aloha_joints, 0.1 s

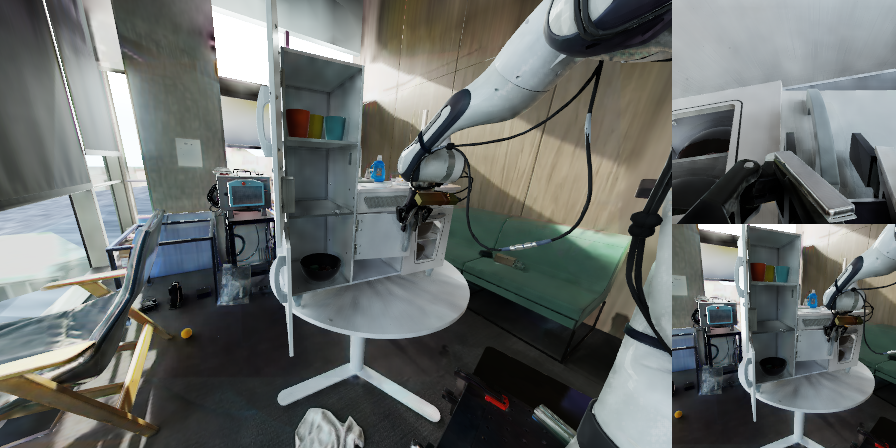R joints -7 8 -26 -122 7 145 -8, 532 -335 -149, 22 -13 -97, 50 87 0, 44. Camera 134 409 88, 71 -65 -28, -67 -74 3
[-0.118, 0.147, -0.455, -2.123, 0.120, 2.537, -0.145, 0.50]

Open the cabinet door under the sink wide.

[-0.116, 0.140, -0.455, -2.131, 0.117, 2.537, -0.143, 0.50]
